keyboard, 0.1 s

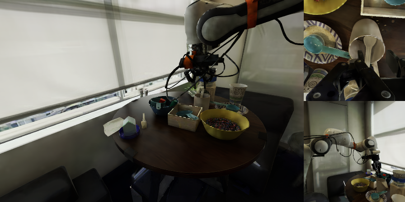R 229 191 606, 18 97 18, -87 8 48, 42. Camera 350, -3 38 92, 100 8 0

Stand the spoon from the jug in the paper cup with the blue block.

> d3 r2 w5 i1 e2 x1
